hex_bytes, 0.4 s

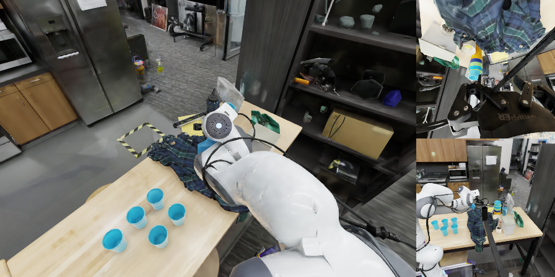R 21 576 609, -3 70 72, -100 -1 -3, 88. Camera 904, 1 73 68, 100 -1 0

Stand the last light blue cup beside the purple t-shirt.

68B6DC986800800800000
